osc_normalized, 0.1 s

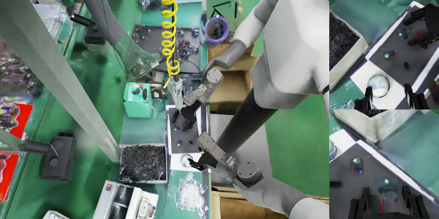R 321 82 15, 51 65 -56, 79 -62 1, 54. L 258 232 86, 51 -43 -74, -65 -76 0, 54. Camera 364 460 893, 3 -46 -89, -100 -7 0

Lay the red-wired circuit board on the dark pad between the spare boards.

[-0.009, -0.012, 0.071, 0.000, 0.000, 0.000, -0.50, 0.000, 0.000, 0.000, 0.000, 0.000, 0.000, -0.50]
